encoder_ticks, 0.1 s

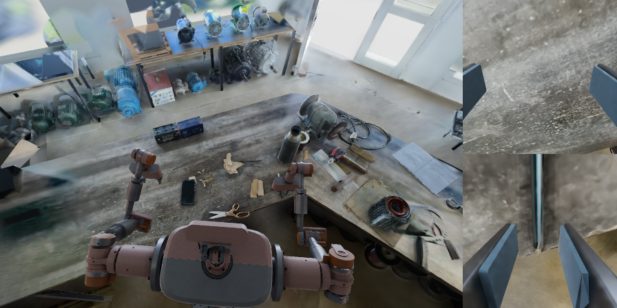R joints 131 -88 -93 -76 4 116 -4, 486 -312 36, 0 0 -100, 10 -100 0, 29. L joints -115 -84 103 -110 -13 132 -19, 460 417 134, 3 1 -100, 0 -100 -1, 78. Camera -128 -39 1388, 53 3 -84, 7 -100 1
3537,1051,991,1188,2093,3373,2008,29,739,1088,3220,793,1899,3548,1835,78

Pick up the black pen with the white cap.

3533,1051,990,1195,2093,3362,2002,28,739,1088,3220,793,1899,3548,1835,78
